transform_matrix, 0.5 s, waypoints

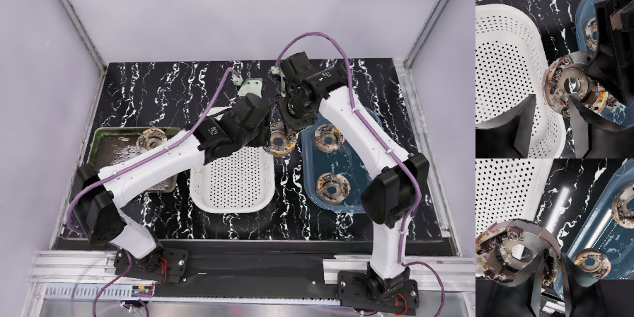R 354 -43 200, 31 25 -92, 50 -86 -7, 21. L 316 35 232, 74 -26 -62, -13 -96 25, 40. Camera -161 -2 973, 47 10 -88, 13 -99 -4
right matrix: 0.808 0.501 0.310 0.354 0.438 -0.863 0.252 -0.043 0.394 -0.068 -0.917 0.200; gripper: 0.021
left matrix: 0.661 -0.128 0.740 0.316 0.106 -0.959 -0.261 0.035 0.743 0.251 -0.620 0.232; gripper: 0.040

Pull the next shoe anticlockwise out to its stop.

right matrix: 0.806 0.505 0.309 0.353 0.441 -0.861 0.254 -0.043 0.394 -0.069 -0.916 0.200; gripper: 0.000
left matrix: 0.658 -0.132 0.741 0.335 0.102 -0.960 -0.262 0.028 0.746 0.248 -0.618 0.201; gripper: 0.041
